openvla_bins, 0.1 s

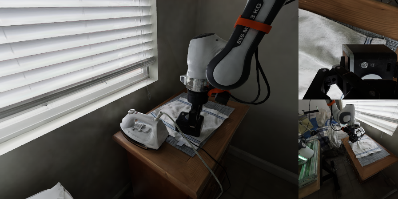R 188 104 634, 6 88 47, -45 44 -77, 77. Camera 482, -5 -87 -48

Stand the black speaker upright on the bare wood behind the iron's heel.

128 135 118 127 127 126 111
